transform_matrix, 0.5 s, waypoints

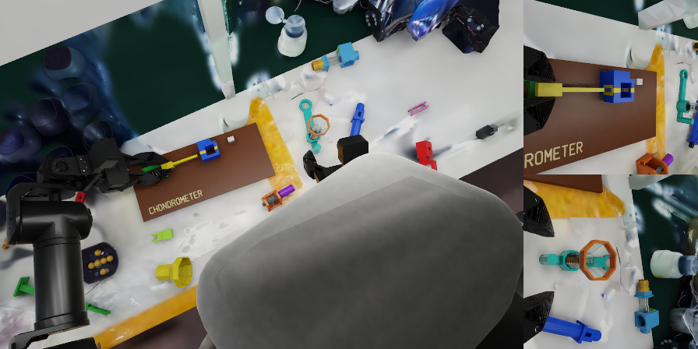R 305 -184 73, 70 -10 -71, -13 -99 1, 64. L 405 193 34, 0 -71 -70, -100 0 0, 16. Camera 145 34 873, 19 -7 -98, -34 -94 0
right matrix: 0.705 -0.132 0.697 0.305 -0.085 -0.991 -0.103 -0.184 0.704 0.013 -0.710 0.073; gripper: 0.064
left matrix: 0.000 -1.000 0.000 0.405 -0.700 0.000 -0.715 0.193 0.715 0.000 -0.700 0.034; gripper: 0.016

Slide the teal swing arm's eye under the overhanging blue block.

right matrix: 0.696 -0.158 0.701 0.319 -0.108 -0.988 -0.114 -0.179 0.710 0.004 -0.704 0.056
left matrix: 0.001 -1.000 0.000 0.405 -0.698 -0.001 -0.716 0.193 0.716 0.001 -0.698 0.034; gripper: 0.000
